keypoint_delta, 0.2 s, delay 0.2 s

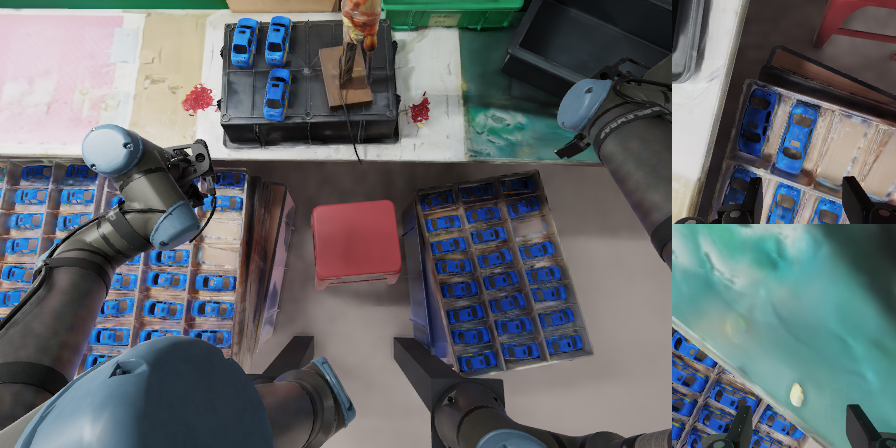R 548 709 319, 0 100 0, 78 0 63, 64. L -343 721 230, -2 99 14, 28 14 -95, 56. Camera 758, -2 98 18, 100 2 0

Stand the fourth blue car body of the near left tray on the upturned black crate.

R500500500496500497503500503 L466620471483502504529497509
